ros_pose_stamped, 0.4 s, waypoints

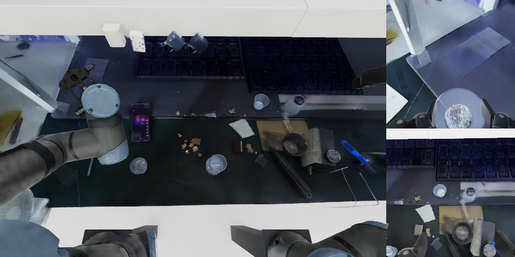R 376 -356 399, 46 1 -89, 2 -100 -1, 88. L 508 384 135, 47 53 -71, 75 -66 0, 61. Camera 138 19 691, 42 -1 -91, 0 -100 1
right_pose: {position: {x: 0.3758, y: -0.3561, z: 0.3989}, orientation: {x: -0.971, y: -0.007, z: -0.237, w: 0.005}}
right_gripper: {position: 0.0876}
left_pose: {position: {x: 0.5075, y: 0.3836, z: 0.1353}, orientation: {x: -0.843, y: -0.380, z: -0.349, w: 0.156}}
left_gripper: {position: 0.0608}

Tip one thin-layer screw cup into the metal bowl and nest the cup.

left_pose: {position: {x: 0.4914, y: 0.3821, z: 0.1479}, orientation: {x: -0.842, y: -0.381, z: -0.349, w: 0.158}}
left_gripper: {position: 0.0300}
